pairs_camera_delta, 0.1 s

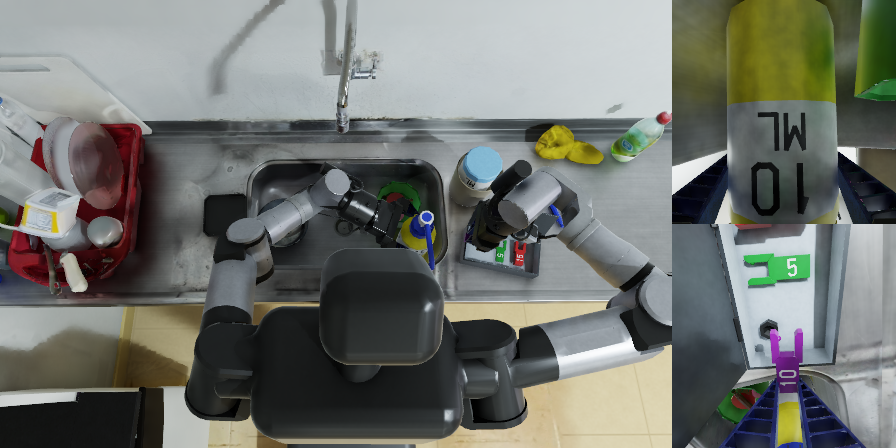R 332 33 1082, -6 31 95, -26 91 -32, 19. L 218 35 1158, 84 43 33, 33 -89 31, 88. Camera 1218, 0 -33 -94

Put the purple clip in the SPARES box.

R: position x=+18 y=+21 z=+0 rotation rx=-1.1 ry=+2.8 rz=-3.7 grip=-19 | L: rotation rx=+0.0 ry=+0.1 rz=+0.0 grip=-40
